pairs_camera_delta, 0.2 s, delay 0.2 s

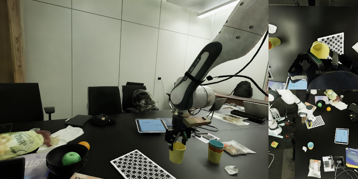R 212 287 645, -6 99 13, -90 1 -44, 78. Camera 511, 6 -99 -13

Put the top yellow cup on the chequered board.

position x=-79 y=+37 z=-27 rotation rx=+0.1 ry=+0.2 rz=+0.1 grip=-40
